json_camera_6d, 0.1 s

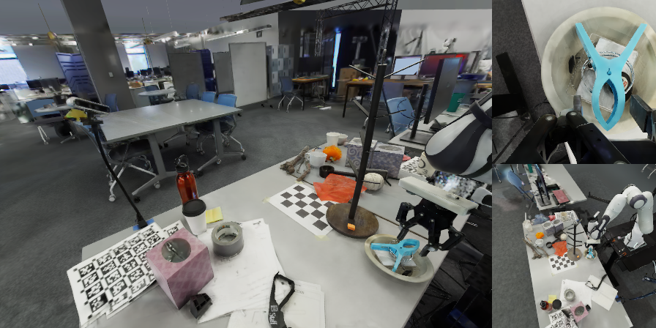R 459 223 551, -27 91 32, -31 -40 86, 56. Camera 542, -7 -89 -45
{"arm": {"position": [0.459, 0.223, 0.551], "rotation": [-0.910, -0.136, -0.393, -0.313, -0.399, 0.862], "gripper": 0.056}}

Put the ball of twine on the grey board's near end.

{"arm": {"position": [0.463, 0.198, 0.535], "rotation": [-0.907, -0.121, -0.403, -0.328, -0.394, 0.859], "gripper": 0.056}}
